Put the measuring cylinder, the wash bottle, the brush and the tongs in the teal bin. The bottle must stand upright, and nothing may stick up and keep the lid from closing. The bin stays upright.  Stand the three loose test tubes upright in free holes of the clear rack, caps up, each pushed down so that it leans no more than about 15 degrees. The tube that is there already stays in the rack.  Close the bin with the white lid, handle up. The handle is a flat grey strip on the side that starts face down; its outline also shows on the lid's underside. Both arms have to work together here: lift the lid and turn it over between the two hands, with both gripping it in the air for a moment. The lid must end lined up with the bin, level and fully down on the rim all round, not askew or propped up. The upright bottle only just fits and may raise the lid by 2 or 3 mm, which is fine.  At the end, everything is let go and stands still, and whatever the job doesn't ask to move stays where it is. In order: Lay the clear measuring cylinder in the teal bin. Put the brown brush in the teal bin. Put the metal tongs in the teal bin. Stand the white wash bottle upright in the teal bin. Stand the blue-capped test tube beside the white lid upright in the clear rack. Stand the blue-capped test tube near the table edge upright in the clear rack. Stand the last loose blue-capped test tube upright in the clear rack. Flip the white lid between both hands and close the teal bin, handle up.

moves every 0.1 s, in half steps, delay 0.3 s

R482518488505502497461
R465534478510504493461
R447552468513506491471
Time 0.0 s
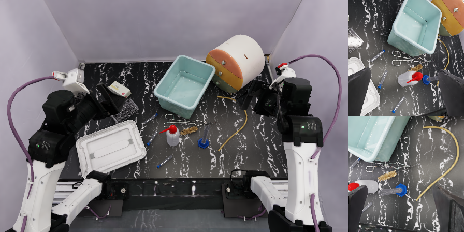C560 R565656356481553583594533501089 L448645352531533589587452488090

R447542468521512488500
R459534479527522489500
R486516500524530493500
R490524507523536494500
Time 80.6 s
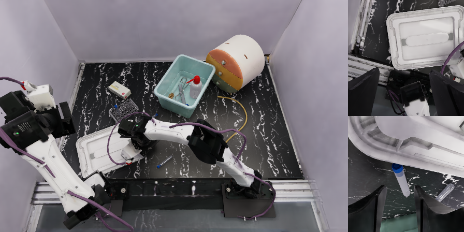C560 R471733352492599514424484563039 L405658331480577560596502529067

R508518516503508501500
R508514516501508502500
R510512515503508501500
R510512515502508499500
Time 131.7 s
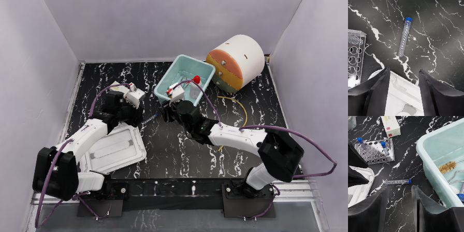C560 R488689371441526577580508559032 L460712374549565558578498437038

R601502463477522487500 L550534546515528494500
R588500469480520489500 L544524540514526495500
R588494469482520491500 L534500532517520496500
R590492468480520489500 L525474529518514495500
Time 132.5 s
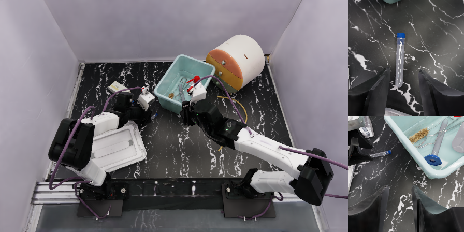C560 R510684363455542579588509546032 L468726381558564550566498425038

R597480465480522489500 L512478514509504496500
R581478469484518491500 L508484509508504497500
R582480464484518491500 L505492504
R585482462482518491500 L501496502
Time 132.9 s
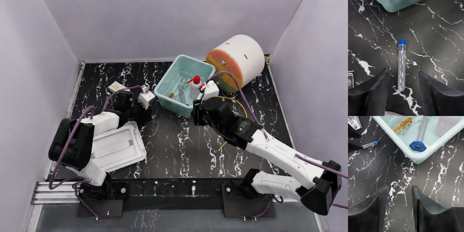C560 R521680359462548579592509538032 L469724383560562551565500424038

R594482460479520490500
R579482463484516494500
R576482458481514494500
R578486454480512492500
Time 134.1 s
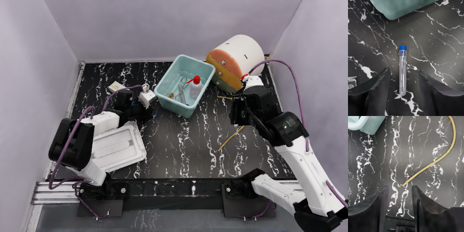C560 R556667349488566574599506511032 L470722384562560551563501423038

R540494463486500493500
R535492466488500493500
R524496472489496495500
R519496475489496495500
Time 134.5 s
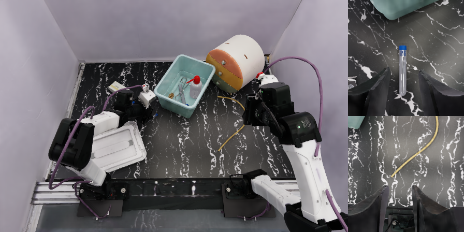C560 R566664345495571571600504503032 L470722384562560551563501423038

R517498479491496497500
R514498481491496497500
R513500484492496496500
R513498484492498496500
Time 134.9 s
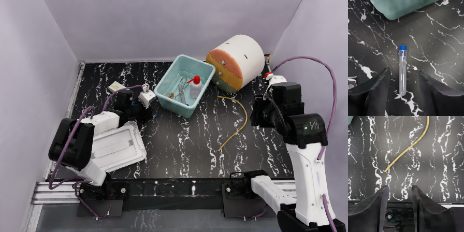C560 R571662343498573569600502501032 L470722384562560551563501423038

R510498486493496497500
R504498488494496499500
R500500490
R496500491
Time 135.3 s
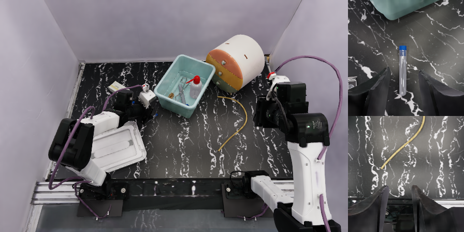C560 R573662341499574567600501500032 L470722384562560552563501423038

R497500492
R497500492
R498500494
R499500496
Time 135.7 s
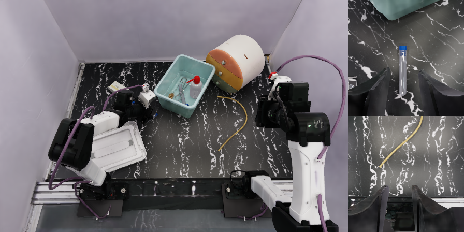C560 R574662341500575566600500500032 L470722384562560552563501423038

hold
hold
hold
hold
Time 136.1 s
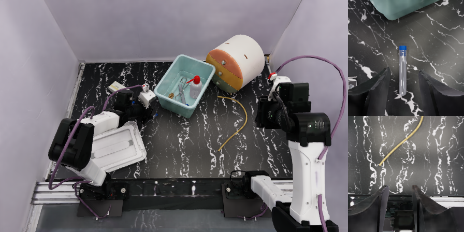C560 R574662340499576565600500501032 L470722384562560552563501423038

L498520501
L498534504500504500500
L498536504
L499552498
L498558494496504501500
L497558492496504501500
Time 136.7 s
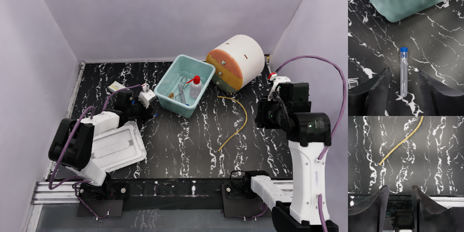C560 R574662340499576565600500502032 L470722384562558552563502423038

L495560486494504502500
L493558483494504502500
L495556482494504502500
L495554482494504502500
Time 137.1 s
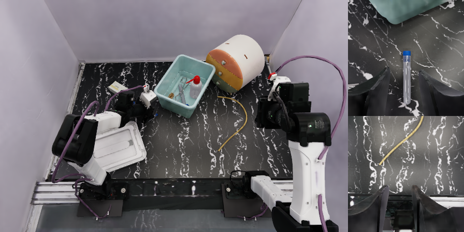C560 R574662340499576565600500502032 L471725386562558553563503422038

L493554483493502500500
L494550480493502500500
L494546480493504500500
L494540480491502501500
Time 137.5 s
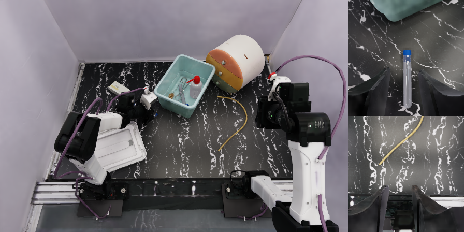C560 R574662340499576565600500502032 L471728386562558553563504422038

L494536480491502501500
L492536481491502501500
L491536480491502501500
L492534481491502501500
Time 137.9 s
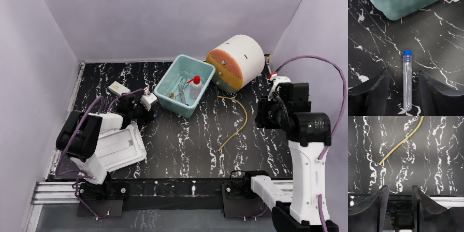C560 R574662340499576565600500502032 L471730387563557553562504422038

L493524486
L497508495
hold
hold
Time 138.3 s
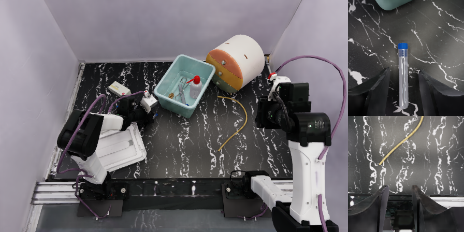C560 R574662340499576565600500502032 L470734384563559551562501422038

hold
L497504499500500500461
L497506499500500500461
L496506498498500501475
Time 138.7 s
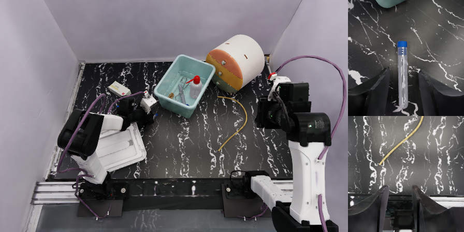C560 R574662340499576565600500502032 L470734384563559550562501421038

L499504498498500501490
L498506497498500501490
L498504497498500501490
L498506497
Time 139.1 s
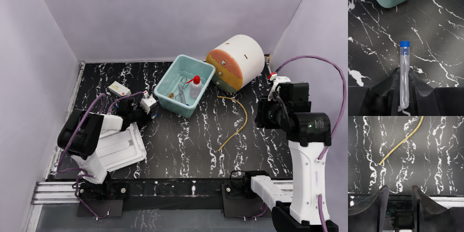C560 R574662340499576565600500502032 L470734384563559550562501421011

L498506497
L499504498
L499504498
L499504498
L499504498
L499504498
L499504498
L499504498
L499504498
L499504498
L499504498
L499504498
L499488488
L498470479
L517448464498504501490
L537428451498508501490
L552424441504516499490
L561432430506524498490
L544452444503520498490
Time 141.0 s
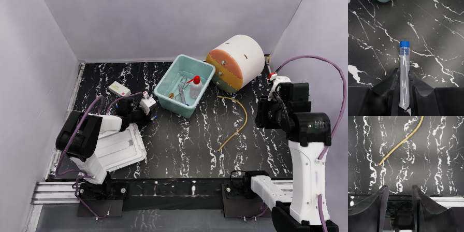C560 R574662340499576565600500502032 L470733381563561548561500421011

L532470433502524499490
L529476422501528497490
L530476424505530497490
L539470418507536493490
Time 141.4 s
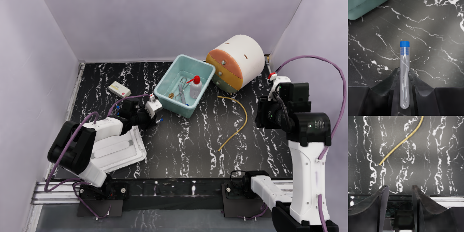C560 R574662340499576565600500502032 L477726373567561542552501415011

L539470418507540493490
L533474424507536493490
L530482419507536493490
L525490423507534493490
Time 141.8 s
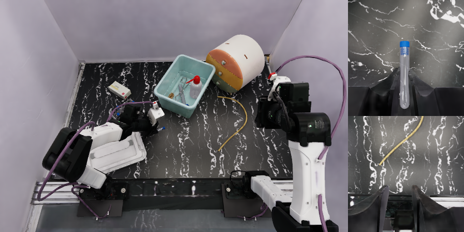C560 R574662340499576565600500502032 L480726362571563532542500409011

L524494425507534493490
L520488448507526493490
L517494469506518491490
L516498484508514490490
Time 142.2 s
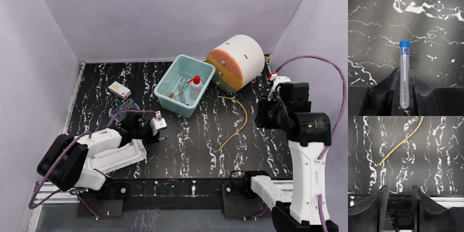C560 R574662340499576565600500502032 L482727350575563521528499404011

L515504487508512490490
L520504494509510489490
L521498498510510490490
L523494501512508489490
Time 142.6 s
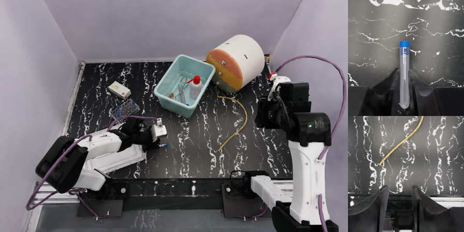C560 R574662340499576565600500502032 L482731344576563515521498402011

L524490503512508489490
L522494500511508488490
L519498499508508490490
L515498497507508493490
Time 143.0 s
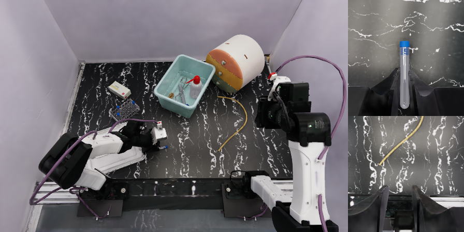C560 R574662340499576565600500502032 L482734343576563514520498402011

L512496497507506496490
L508496494503504498490
L507496493
L507496493
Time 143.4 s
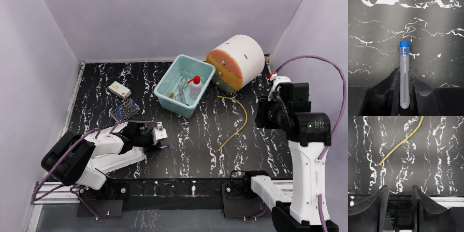C560 R574662340499576565600500502033 L484734344578560514518500402011

L507496493
L505496494
L502496496
L502496499
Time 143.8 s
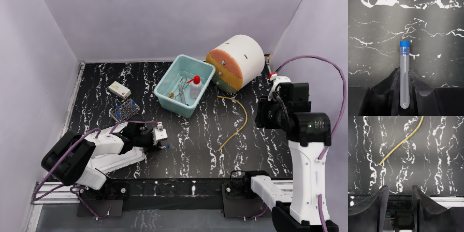C560 R574662340499576565600500502033 L484734344579560514517501402011

hold
hold
hold
hold
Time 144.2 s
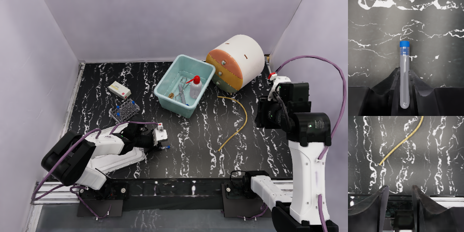C560 R574662340499576565600500502033 L485734343579560514516501401011

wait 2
L499496503502500499523
L499496503502500499523
L501496504502500499520
L501498502
